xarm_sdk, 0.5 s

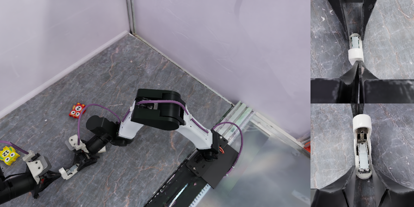R 330 89 22, 9 97 -24, 100 -9 1, 27. L 328 150 77, -10 -81 -58, -99 11 2, 0. Camera -1 8 805, 34 -36 -87, -72 -70 1
right.set_servo_cartesian([329.6, 89.1, 22.1, 178.0, -75.9, 86.6])
right.set_gripper_position(270)
left.set_servo_cartesian([327.6, 149.8, 77.3, 178.4, -54.5, -95.0])
left.set_gripper_position(0)

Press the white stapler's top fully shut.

right.set_gripper_position(123)
left.set_servo_cartesian([331.7, 114.5, 63.9, 180.2, -55.0, -95.5])
